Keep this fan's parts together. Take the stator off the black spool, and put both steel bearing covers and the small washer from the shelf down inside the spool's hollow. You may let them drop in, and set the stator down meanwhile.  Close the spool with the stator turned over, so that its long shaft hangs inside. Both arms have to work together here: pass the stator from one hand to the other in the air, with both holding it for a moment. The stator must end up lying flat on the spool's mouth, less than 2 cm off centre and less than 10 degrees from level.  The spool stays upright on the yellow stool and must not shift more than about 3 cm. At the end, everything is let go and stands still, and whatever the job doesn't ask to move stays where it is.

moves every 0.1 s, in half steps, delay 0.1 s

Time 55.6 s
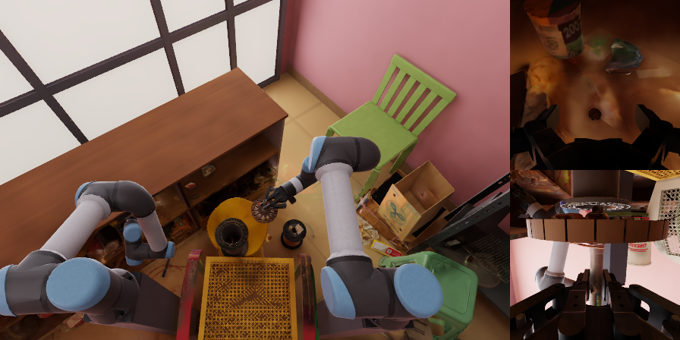C559 R513816393417500444556500417015 L335881404461574554581500559085

hold
hold
hold
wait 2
L500510504498500498460
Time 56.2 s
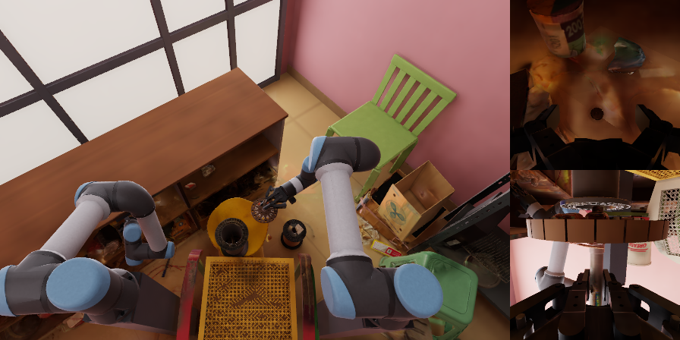C559 R513816393417500444556500417015 L335881403460575553580500560085

L500518504496500498460
L498526506494500496460
L498532504494500496490
L498528502494500496468
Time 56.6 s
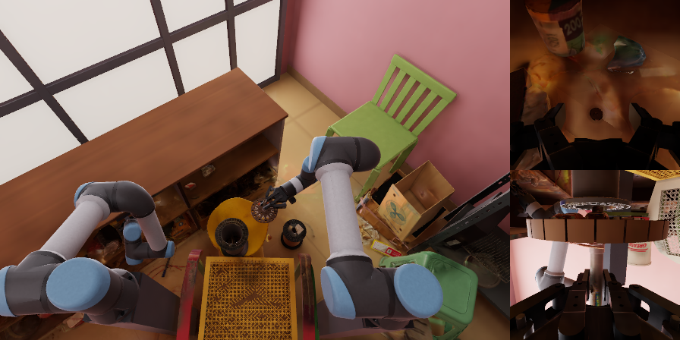C559 R513816393417500444556500417015 L335883404461576552580500560064

L498528502496500496482
L498526502496500498495
L498526502496500498495
L496526500
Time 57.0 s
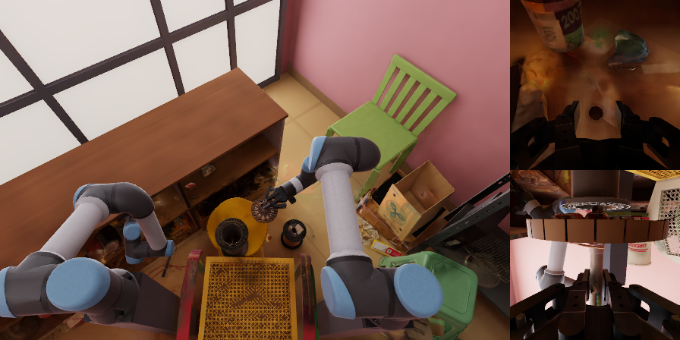C559 R513816393417500444556500417015 L334886405462577551580500560040

L496524500496500498500
L496522500
L498520500496500498500
L498518500
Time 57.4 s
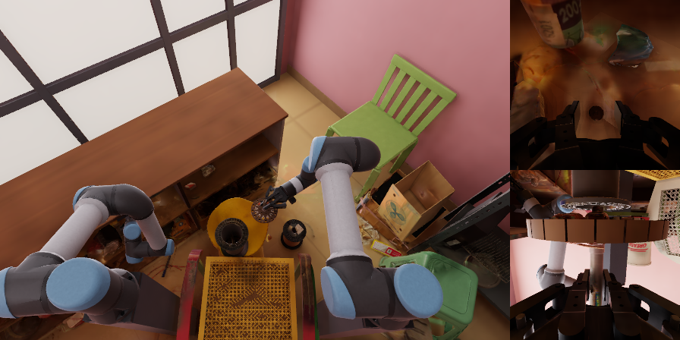C559 R513816393417500444556500417015 L334888405462578550580500560040

L498518500
L498516500496500498500
L500514500
L500514498
